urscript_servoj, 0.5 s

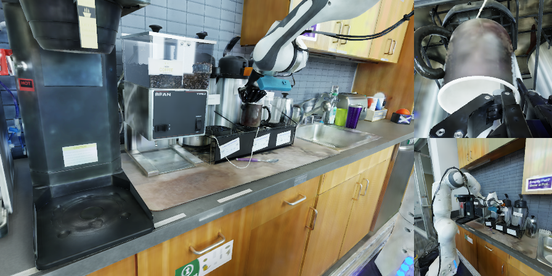R joints -3 2 -6 -127 4 159 -1, 640 -107 197, 48 -6 -88, 20 98 4, 11. Camera -32 623 345, 75 -60 -29, -61 -79 6
servoj([-0.0582, 0.0434, -0.1084, -2.2229, 0.0698, 2.7664, -0.0211])
rq_move(224)

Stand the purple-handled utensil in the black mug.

servoj([-0.0587, 0.0491, -0.1080, -2.2411, 0.0775, 2.8125, -0.0391])
rq_move(126)
